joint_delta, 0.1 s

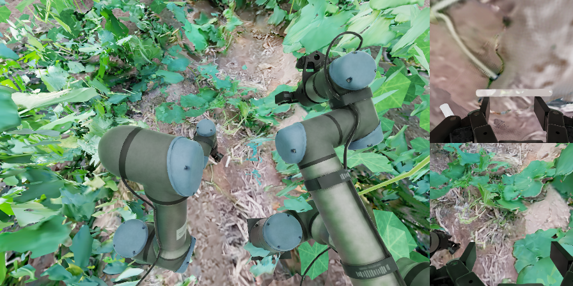R joints -71 -55 -112 -76 83 15, 378 -297 462, 47 2 -88, 2 -100 -1, 88. L joints -107 -111 -130 -25 87 201, 399 -28 8, 5 -8 -100, 63 78 -3, 57. Camera -90 -13 1038, 48 -3 -87, -4 -100 1

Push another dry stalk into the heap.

L505512481506500505499
